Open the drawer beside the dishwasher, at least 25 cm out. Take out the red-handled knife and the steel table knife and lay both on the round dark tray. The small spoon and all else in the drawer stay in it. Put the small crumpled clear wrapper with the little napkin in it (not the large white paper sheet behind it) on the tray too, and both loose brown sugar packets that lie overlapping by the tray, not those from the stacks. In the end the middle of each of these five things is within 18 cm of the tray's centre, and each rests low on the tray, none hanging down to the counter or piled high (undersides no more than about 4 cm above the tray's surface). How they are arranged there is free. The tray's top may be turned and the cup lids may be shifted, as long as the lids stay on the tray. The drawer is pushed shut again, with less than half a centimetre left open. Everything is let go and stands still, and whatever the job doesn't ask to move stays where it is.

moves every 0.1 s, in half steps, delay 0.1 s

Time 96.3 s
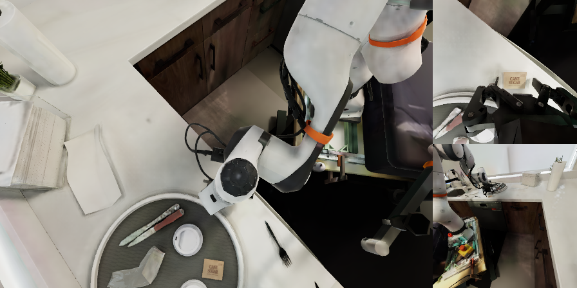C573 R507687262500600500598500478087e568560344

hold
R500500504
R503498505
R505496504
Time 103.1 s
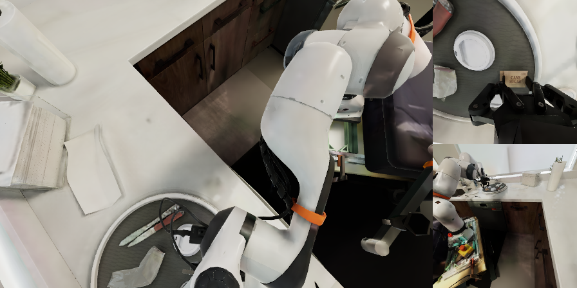C573 R498676207501599486599497490058e558588317

R474508492500504504490
R476508491500504504490
R479508492500504504490
R487506494
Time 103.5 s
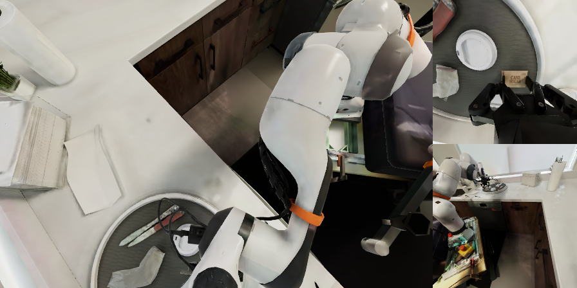C573 R496677206500599486599499489058e558589317

R492502495
hold
hold
R500496504
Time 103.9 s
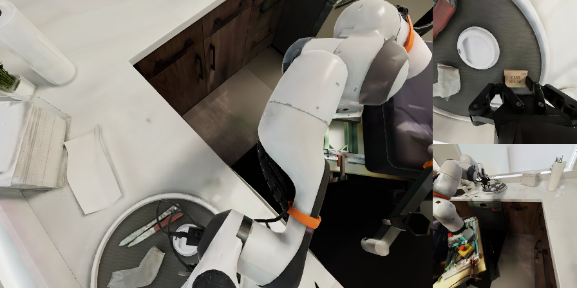C573 R495678205499599486599500488058e558591316

R501498506
R503500505
R503500505
R503500505
R503500505
R503500505
R502498503
R502498503
R502498503500500500514
R502498503500500500513
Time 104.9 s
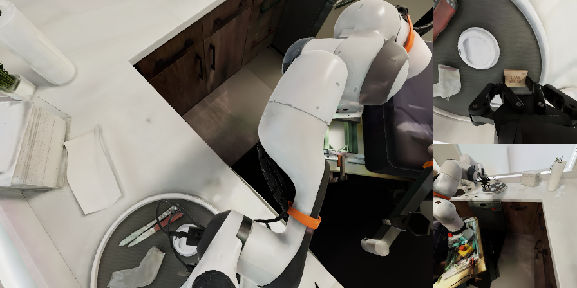C573 R495678205499599486599500488058e558591316

R502498503500500500513
R502498503500500500508
R502498503
R502498503
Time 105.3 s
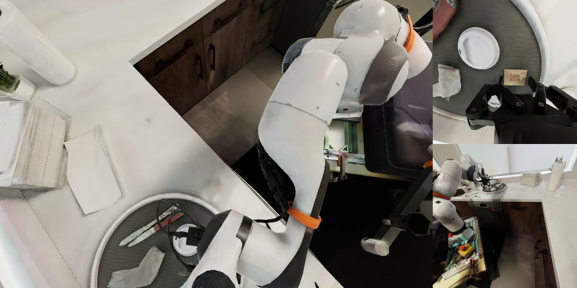C573 R495678205499599486599500488071e558591316

hold
hold
hold
hold
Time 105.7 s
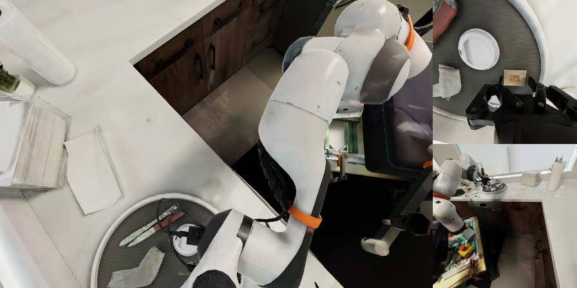C573 R495677206498599487599500488071e558590316

hold
R502476499
R504450500
R506410510497504499500
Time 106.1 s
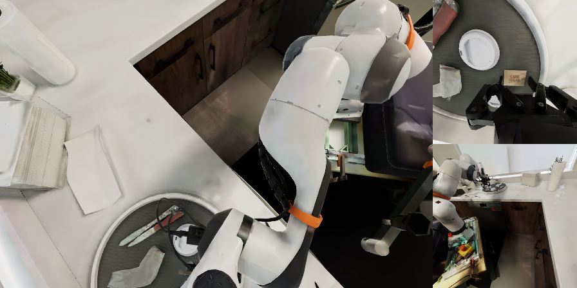C573 R495676206498599486599500488071e558589316

R510378520496506500500
R511364538487518501509
R513364553478528502509
R513378563473534502512
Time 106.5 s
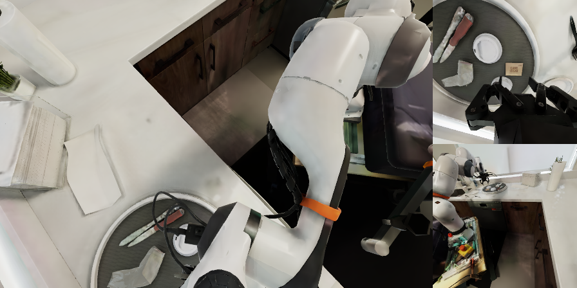C573 R494660207495598482598502482076e561581321

R511396568474536504505
R515426559479528504507
R517448543483522503500
R516470523489512502500
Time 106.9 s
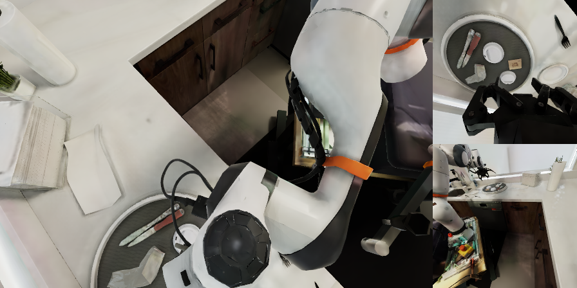C573 R493644216489595472594501466086e566566333

R514484508493506500500
R511490495493502500500
R506492487492500498500
R503490486492500498500
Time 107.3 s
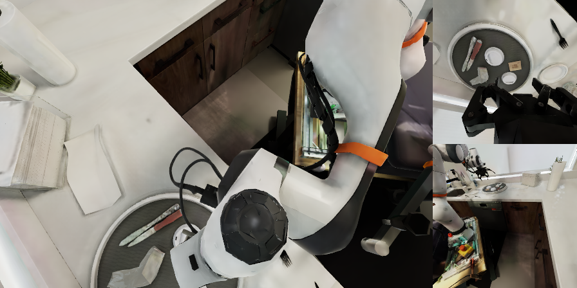C573 R495642220487595472593502462087e570561336

R501488486492500498500
R500488488495500499500
R499492491
R500494493
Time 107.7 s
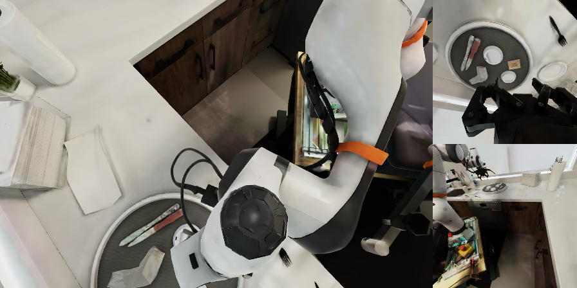C573 R495641218487594469592500462087e570561337

R500496496
R498498497
R496498498
R496498498
R496498498
hold
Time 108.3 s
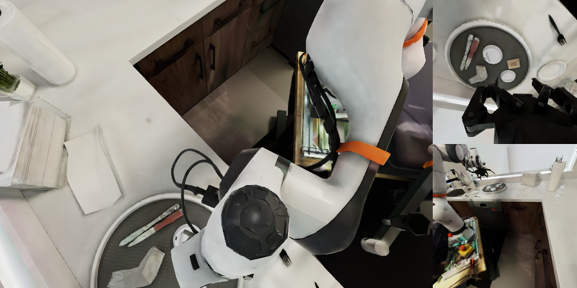C573 R496641218487594469592500462087e570561337

hold
hold
hold
hold
hold
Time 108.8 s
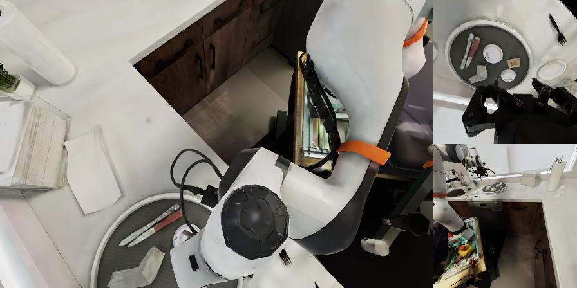C573 R495640218487594468592500462087e570561337

hold
hold
hold
hold
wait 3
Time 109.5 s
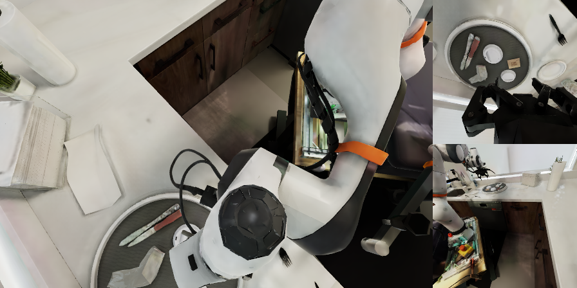C573 R495641218487594469593500462087e570561337

hold
hold
hold
hold
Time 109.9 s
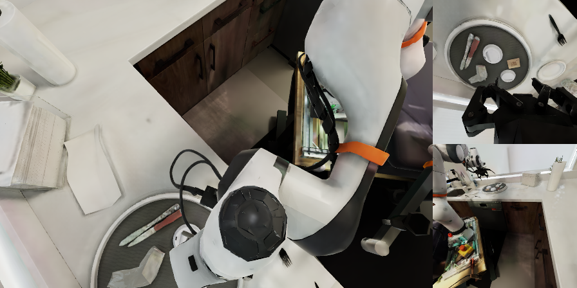C573 R495641218487594469593500462087e570561337

done
